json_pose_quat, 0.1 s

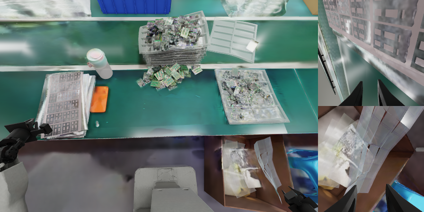R 87 -630 -66, 57 -16 -81, 54 -67 51, 37. L 457 661 102, 74 25 -63, -63 -5 -77, 19. Camera 294 72 715, 35 -3 -94, -3 -100 2
{"right": {"position": [0.087, -0.630, -0.066], "rotation": [0.191, 0.881, 0.358, 0.244], "gripper": 0.037}, "left": {"position": [0.457, 0.661, 0.102], "rotation": [0.368, -0.690, 0.581, -0.226], "gripper": 0.019}}

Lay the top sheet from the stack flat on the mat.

{"right": {"rotation": [0.191, 0.881, 0.357, 0.244], "gripper": 0.050}, "left": {"position": [0.455, 0.660, 0.095], "rotation": [0.366, -0.695, 0.578, -0.220], "gripper": 0.020}}
